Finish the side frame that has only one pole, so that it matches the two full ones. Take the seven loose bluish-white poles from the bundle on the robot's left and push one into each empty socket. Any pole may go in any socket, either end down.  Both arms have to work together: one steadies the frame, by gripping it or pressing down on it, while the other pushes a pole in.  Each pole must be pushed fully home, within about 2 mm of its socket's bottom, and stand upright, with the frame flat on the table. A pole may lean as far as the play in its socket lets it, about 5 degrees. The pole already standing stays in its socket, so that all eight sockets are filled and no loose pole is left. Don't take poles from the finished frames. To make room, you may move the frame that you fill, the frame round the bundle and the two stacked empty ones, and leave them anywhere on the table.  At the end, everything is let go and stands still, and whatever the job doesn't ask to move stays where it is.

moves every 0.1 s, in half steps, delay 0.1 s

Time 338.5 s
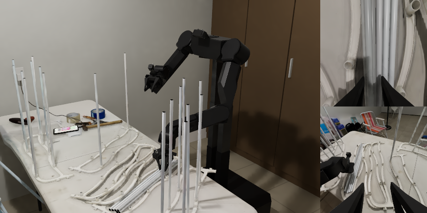C520 R484642695462545419410504544042e486656799 L503726622486597480416499554027e579660654

L522530510
L523526508
L523526508
L522524507
L520522506
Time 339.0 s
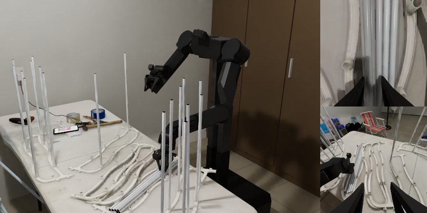C520 R484642695462545419410504544042e486656799 L503727623486597480416499554027e579660654

L522522507
L522522507
L518520505
L511510502
L506506499
L506506499
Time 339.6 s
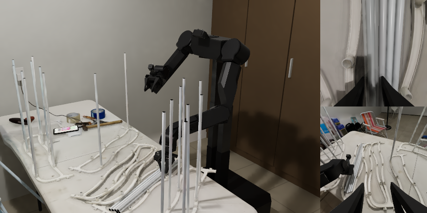C520 R484642695462545419410504544042e486656799 L505729624487597481416500554027e580661655

L506506499
L506506499
L506506499
L506504499
L506504499
L506504499
L506504499
L506504499
L504504501500500500473
L504504501500500500473
L506502499501500498486
L502498497500500500491
L500486493500500500491
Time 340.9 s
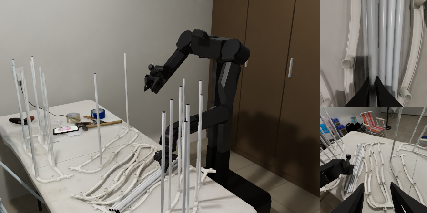C520 R484642695462545419410504544042e486656799 L505729623487597481416499554010e580661655

L497476491500500500491
L493458488
L488442482
L485428480491504506491
L485420480487504508491
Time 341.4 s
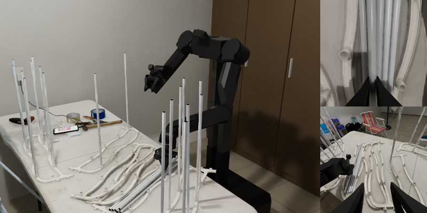C520 R484642695462545419410504544042e486656799 L505726626489598486415499553010e581661655

L469426503486510522491
L459438525484516530491
L463448545488520533491
L462444546487520534491
L469446520491510525491
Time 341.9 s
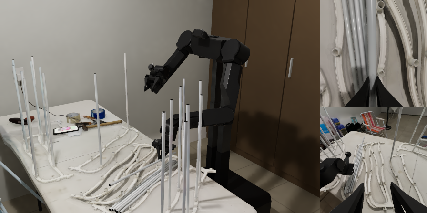C520 R484642695462545419410504544042e486656799 L500716633472594480422490561010e586663656

L467438521491510525491
L461432529488514533491
L470444530491512525491
L475448534492512526491
L463436538488516533491
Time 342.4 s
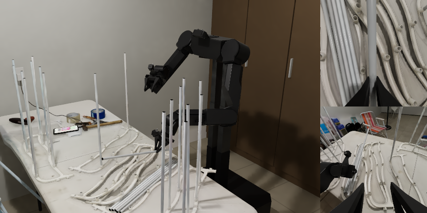C520 R484642695462545419410504544042e486656799 L494708640453585477430480569010e592667659

L473446533493512524491
L476452539495512526491e514516522
L469444549489516534491e519520529
L469440568490518539491
L469440568489518538491
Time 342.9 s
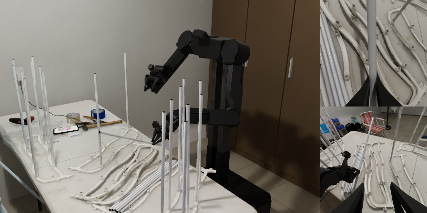C520 R484642695462545419410504544042e486656799 L489700649433571478445472578010e597670664

L470438562490518537491
L474438564490520537491
L479444568490520537491
L485450572490520537491
L488452572491520535491
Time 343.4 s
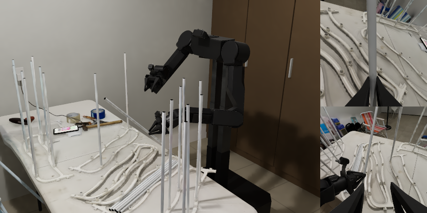C520 R484642695462545419410504544042e486656799 L484691663413546484466467588010e602674669

L489452570490520537491
L492452567488518535491
R499500497 L495460564489518534491
R492504483 L498468564487520534491
R485510466 L500480558486518532491
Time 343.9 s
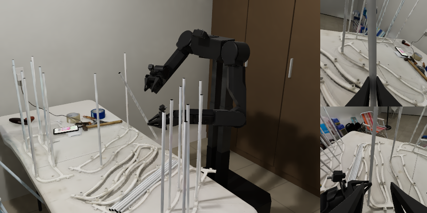C520 R483642695462545419411503544042e486656798 L482682679401515496491467594010e606675672

R487512472 L503498531493510514491
R492514468 L503502521494508508491
R493512467 L501490520493508514491
R491514463 L500490524491508513491
R494512469 L501494520492508512491
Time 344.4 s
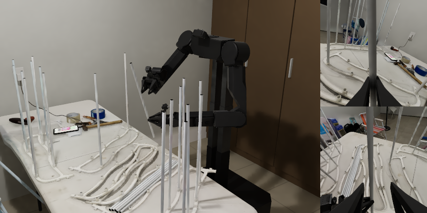C520 R479644690461545420411503545042e485655795 L483681687400501504503470595010e607675673

R498512474 L501492517493506510491
R500508478 L499494512493504507491
R502508479 L499490512494504508491
R502508479 L499490512494506508491
R502508479 L499490512494506508491
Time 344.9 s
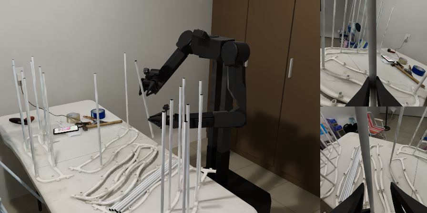C520 R477645685460545420411503546042e484655792 L483682690400493507509473596010e607675673

R502506479 L499490512493506507491
R504504483 L498488506494504506491
R508504488 L498486503495502504491
R508504491 L496484499
R510504492 L496484499495502504491
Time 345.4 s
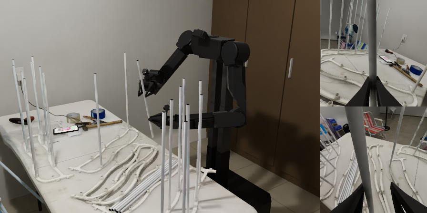C520 R475646683460545420411503546042e484655790 L483682692401491509511475596010e607675673

R510504492 L497484501495502504491
R510504492 L496484499495502504491
R507504493 L496486502
R504504498 L496488499
R503504499 L497488498
R503502499 L497490498
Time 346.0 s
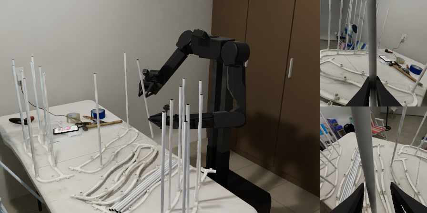C520 R476646682461545420411504545042e484655789 L483682693401491510512476596010e606675673

L498494499
L500494500
hold
hold
hold
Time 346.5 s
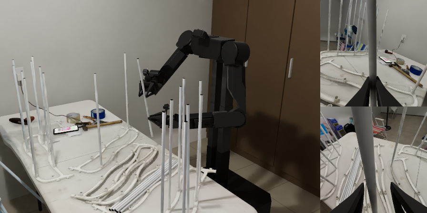C520 R476646682461545420411504545042e484655789 L483681693401490510512476596010e606675673

hold
hold
R507500497500500500460
R512500493501500503460
R510498492501498503473
R502498497499500502491
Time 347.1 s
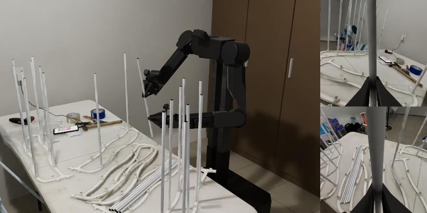C520 R478646681462545419410503544011e485655788 L483681693401490510512476596010e606675673

R500498500499500502491
R500498500500500500491
hold
L500500500500500500514
L500500500500500500514
L500502500500500500512
hold
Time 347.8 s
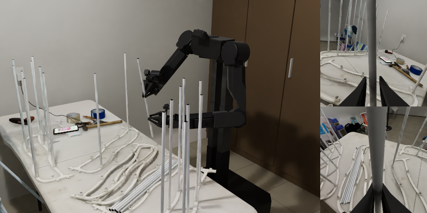C520 R478646681462545419410503544010e485655788 L483681693401490510512476596021e606675672

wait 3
L503502499
L506502499
R497498501 L521508502499500497500
R496498499 L534514503498498496500
R470496494497506501491 L522536524489498491500
R446494490496512499491 L504558548483498482500
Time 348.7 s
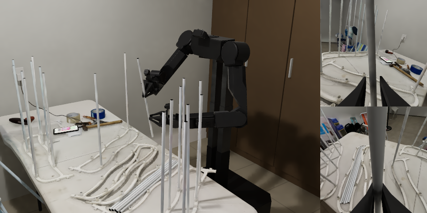C520 R478646681461545419410503544010e485655788 L485681692401491510511480597022e607675672

R445498492497512498491 L491546549490500486500
R439498490497512498491 L482542553492498487500
R430498489495514497491 L474550557487498484500
R416496489495518497491 L471554565490498483500
R444498494497512498491 L479534546495500489500
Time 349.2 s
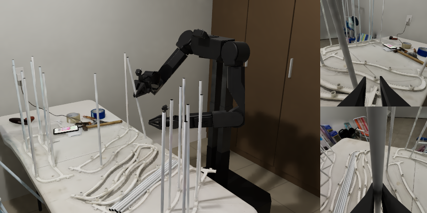C520 R466645678455542421414505551010e483654786 L484691700400504508508494600022e605677676

R447500493497510498491 L475530541494500491500
R437500489495512497491 L471538540485496487500
R416496489493518496491 L465548559486496486500
R443498495496512495491 L476530554496500492500
R446504495498512496491 L477534545493500488500
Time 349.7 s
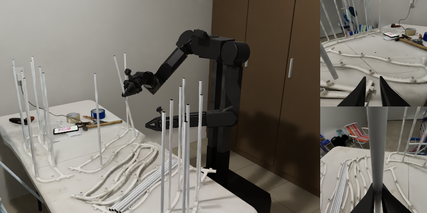C520 R449643676447539425421510561010e481651782 L478702711401516505506507600022e596679684

R436504491495514497491 L473544540484498484500
R418504489493518496491 L465546559484498484500
R443504498498512496491 L474528553494500491500
R446510498498510496491 L478532548492500490500
R435506493493514496491e502496475 L475544541486496486500
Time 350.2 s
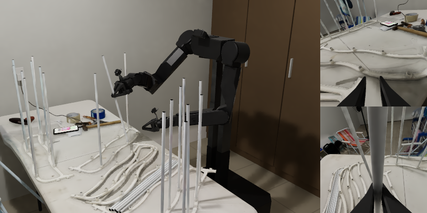C520 R436643673440537429427514567010e480649778 L473710720403526500506519598022e587679691

R415506494494520494491e500490464 L467550560485498483500
R445506497498512496491 L475526555492502490500
R446508498498512496491 L484520538496500492500
R433510496495516497491 L488524521493498493500
R416510492493518496491 L486530529492498490500
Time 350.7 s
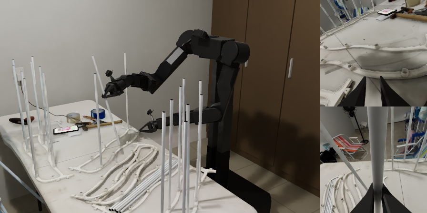C520 R422643671434534433435518574010e480647772 L468718727406535495506529595022e579678698

R446510498496512495491 L485512533497500493500
R447518500497512493491 L488498525e473492504
R437518494493514496491 L495498511e481492492
R421520493494520494491 L497500508
R445516499497514493491 L502506501
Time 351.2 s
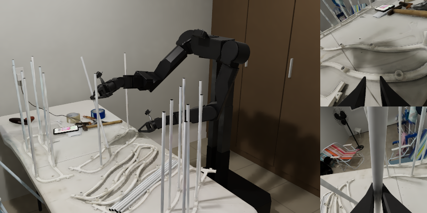C520 R407644669427531439444524580010e478641764 L466719731407537495507532595022e574676700

R448522499498512492491 L503510499
R441522499496514495491 L503508499
R435520500497516493491 L503506502
R453518502497512493491
R463530512497510493491 Le488494489
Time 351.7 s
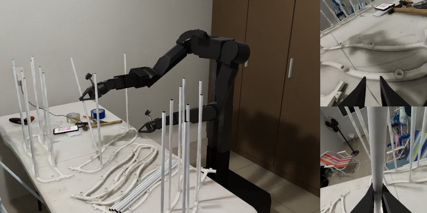C520 R394645667421530446453529584010e476632755 L466720731408538494507531595022e573676700

R473536515498508496491 Le487494487
R477534516499506494491 L497496501495504504500
R487524515498504496491 L499498487
R493514514 L502506487
R496514514 L501504491
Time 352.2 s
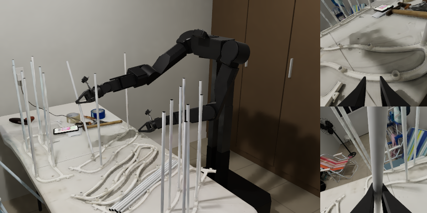C520 R388650669420530449458531585010e475628752 L466720732407537495507531595022e572676699

R494514516 L501502496
R497520519 Le489494488
R494524523497502498491 Le489494488
R492522523 L498496503
R493518522
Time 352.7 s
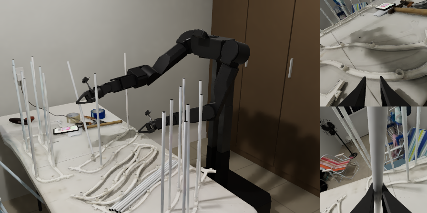C520 R389651669420529448457532584010e476629753 L466721731407537494506531595022e571675697

R493514517
R494514516
R494514516 L501500503
R494514516
R496512514
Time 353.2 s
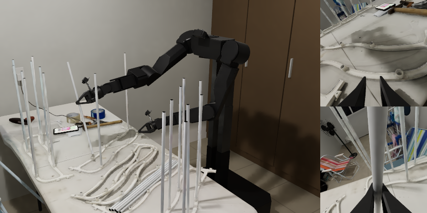C520 R388651670420529448457532584010e476630754 L466721731407537494506531595022e571675697

R498504506
hold
hold
hold
hold
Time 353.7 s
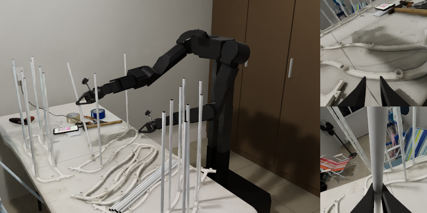C520 R388653672419530449458533585010e476631755 L466721731407537494506531595022e570675697

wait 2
R499506504
R497512508
R498516511
R497520515
R498520513
R498516511
R498510506
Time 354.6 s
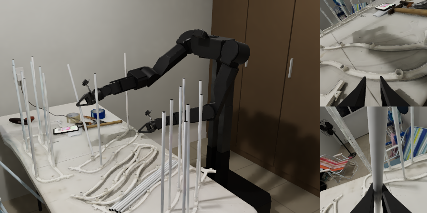C520 R388655673420530449458533585010e476632756 L466721731407537494506531595022e570675697

R498508506
R498508506
R498508506
R499506504
R499504502
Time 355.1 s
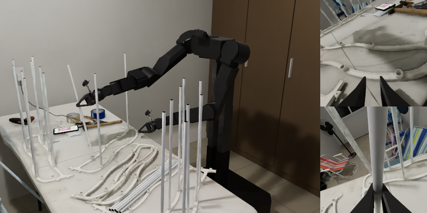C520 R388656674420529448458533585010e476633757 L466721731407537494506531595022e570674696

R499504502
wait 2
L496502502504508493500
L491502503509514487500
L481496492511520483500
L474490495515524481500
L471486493514524483500
L471490493517522482500
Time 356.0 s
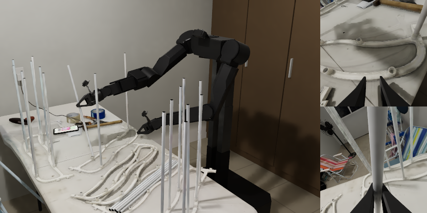C520 R388657674419530449458533585010e476633757 L464723733416552515527518595022e566671689

R501502503 L472496491516522480500
R499506504 L474506485513522477500
R499510509 L479520481507512486500
R499514512499500502491 L486532486503504495500
R499516512 L503542502503502495500
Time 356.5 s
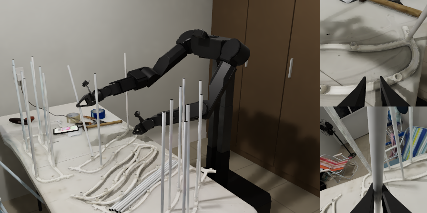C520 R387657675419529448458533585010e476633757 L459724730428560535546502589022e557664682

R501516510 L509536516503500495500
R500514507 L510524517502500494500
R500516507 L515522517500500493500e493498507
R498520511 L512516518e492496504
R493522514502502497491 L516520516498506496500
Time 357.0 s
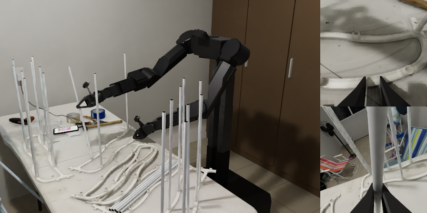C520 R387659677419527448457533584010e476635759 L459729728429561534543499590022e555663682

R505518503509502501491 L514516512
R517514490516502506491 L513514513
R539502459518498512491 L513514513
R558500438520496516491 L511514512
R566502431519494515491 L511514512
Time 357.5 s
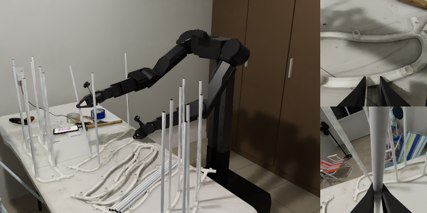C520 R386659678416527453459526587010e476634758 L459729729429561536545500589023e554662682

R562510436517494511491 L513516509
R558514442516494508491 L513516506
R554516445514494507491 L514516504
R546516454513496506491 L514516504
R537518462511496505491 L514516504
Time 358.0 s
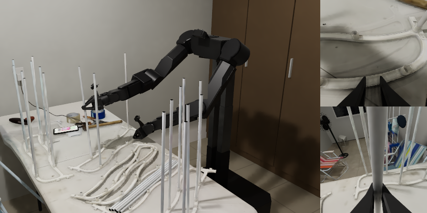C520 R397657666413522455456509589010e481634749 L459729729429561536545500589023e554662682

R534518467509496504491 L514514504
R529516471509498504491 L514514504
R528514473509498501491 L513514506
R526512476509496501491 L514512507
R522514478506496502491 L513514506e498498496
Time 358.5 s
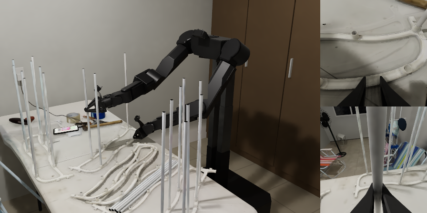C520 R401658661413521457456503590010e483633745 L459729729429561536545500589023e554662682

R517518485506498499491 L514512507e497498498
R513522494505498496491 L516514506
R513522494505498496491 L515512503
R513522494e501498498 L514512500
R512522496 L516512501
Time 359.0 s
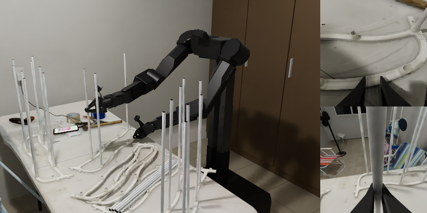C520 R402658661412521457456501590010e483633744 L459729730429561535545500589024e553661682

R511522495504496498491 L514512500
R509520497 L514512500
R512522496 L513512502
R510522499 L514512500
R510520499 L514512500
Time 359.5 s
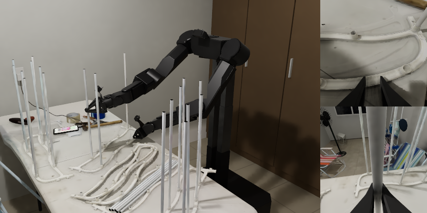C520 R402658660413521456455501589010e483632744 L459729730429561535545500589024e553661682

R508520498 L516512501
R508520498 L514512500
R507520500 L513512502
R507520500 L514512500
R507520500 L514512500
R507520500 L514512500
R507520500504500498533 L513510502499502497493
R507520500504500498533 L512510503499502497493
R514514504501500498526 L504496508502502501494
R516482501498498503507 L494484513504502505500
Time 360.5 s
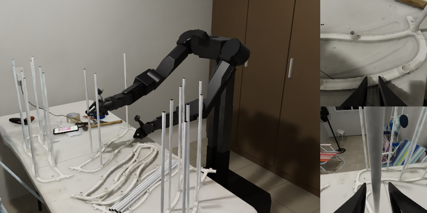C520 R404664661413526457456499590038e483634745 L459729730430561536546500589017e554662681

R529452503496496507500 L497460512
R534444518496498509500 L498436511
R541444518493494510500 L509426482507490504500
R546448514494492506500 L517426453509480504500
R534444506493492507500 L517438453511484505500
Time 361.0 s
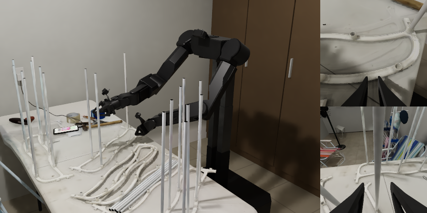C520 R412664665414528457455499589042e485643753 L462725730432565534544499590016e556663679

R529442507494492508500 L516448451511482505500
R530448513498492506500 L513450441511474505500
R533452515497490505500 L517454439511474505500
R533452515497488505500 L523460433511474505500
R536450515497488505500 L521456430511472505500
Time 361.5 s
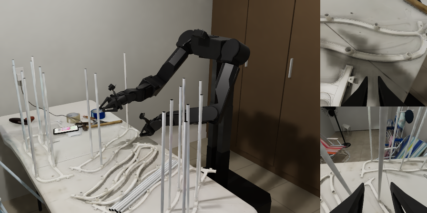C520 R422659668418530451448500586042e484648762 L471720716428566524524491597016e572667671

R533450515496490507500 L518456433511474505500
R536452515497490505500 L520456431511474505500
R538454516498488503500 L520456427509472504500
R533452515497488505500 L521456430508474506500
R532454517497490505500 L521456430508474506500
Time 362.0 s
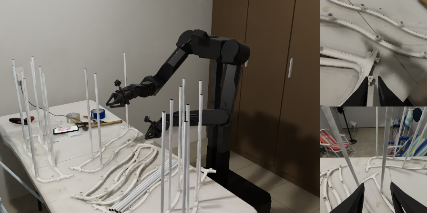C520 R431655672424533444441500581042e483650771 L479718701427567512501483599016e584670667

R537456517497490505500 L523456426509472504500
R538456516497490505500 L520456427508474506500
R537456517498490503500 L521460425508474506500
R537456517498488503500 L523464422508472503500e544504498
R537456517497490505500 L522466424507474504500e542506502
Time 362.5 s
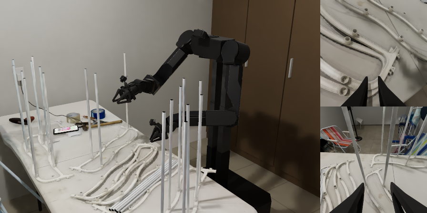C520 R440651676429536439435501576042e482651777 L487716686428570502479476595016e594671665

R535458519497490505500 L522468424506472506500
R539458517498488503500 L526470419505470503500
R537460520498490503500 L523472422505472503500
R538458518497490505500 L523472422505474503500
R541460518498488503500 L525472420508472503500
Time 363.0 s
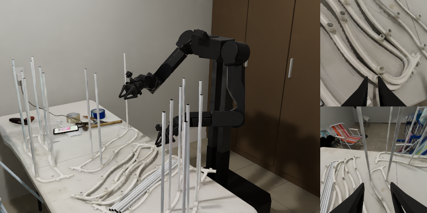C520 R449647680435538434429501570042e481651783 L495716671432573491457471586016e603672666

R537460517498488503500 L525472420505472503500
R535460519498490503500 L526472419502472504500
R540462520496490502500 L527474420505472503500
R541464518496488502500 L526474421505474503500
R539464521499488502500 L527472417503472502500
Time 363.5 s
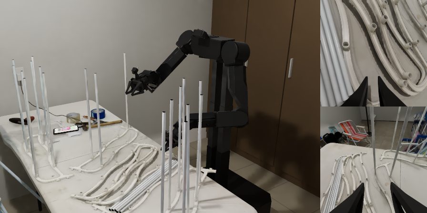C520 R458643684442540429423501564042e480650787 L504717656439577482438467572016e608672666

R539464521499490502500 L528474415503470502500
R539462517496488502500 L527476420503472502500
R547460520496486502500 L532488420503474502500
R550462526498486499500 L533496421502476501500e515500503
R538466518497490501500 L528498437500482500500e512502503
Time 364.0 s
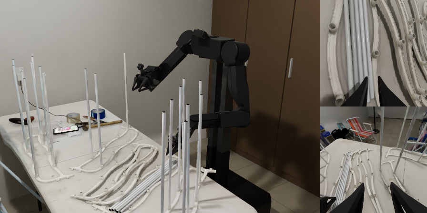C520 R468639688450543425418502557042e479649791 L511717642445580475424465555016e611671665

R538466516496490502500 L517506461498490503500
R538468518499490502500 L507510478497496505500
R537466520496490502500 L511514481498494503500
R529466517496492502500e499500509 L506508484498494503500
R525472517497492501500 L496498488497496505500
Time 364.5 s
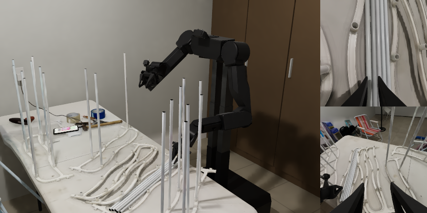C520 R477635692457545422413503550042e478649793 L516723636448581473421467551016e613672667

R518470512493494503500 L492492490498498506500
R515470510495496504500 L493492493499496504500
R514474512496496502500 L493490493499496504500
R511474509495496504500 L490488493498496506500
R509474511 L489488495498496506500
